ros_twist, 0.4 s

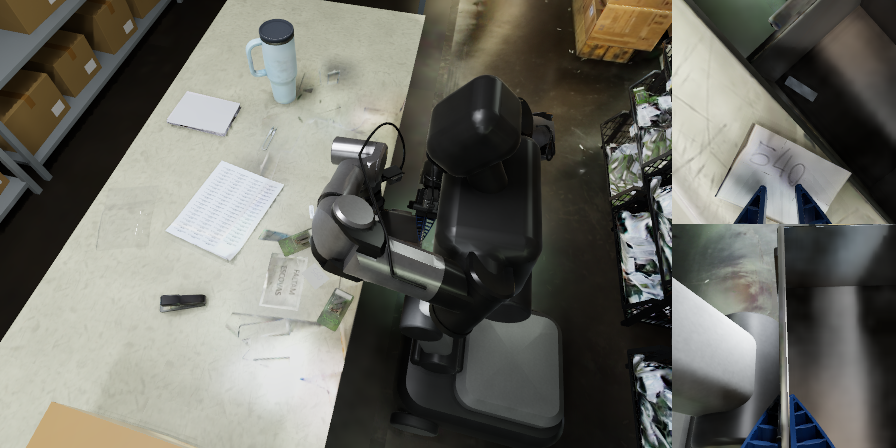R 81 -99 -88, 0 78 -63, 100 0 -1, 3. L 254 -83 14, -11 -14 -98, -77 64 -1, 16. Camera 183 570 1021, 12 -50 -86, -97 -24 0

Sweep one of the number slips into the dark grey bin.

right_twist: {linear: {x: 0.000, y: 0.000, z: 0.000}, angular: {x: 0.00, y: 0.00, z: 0.00}}
right_gripper: {position: 0.000}
left_twist: {linear: {x: -0.056, y: -0.004, z: 0.000}, angular: {x: 0.00, y: 0.00, z: 0.00}}
left_gripper: {position: 0.016}
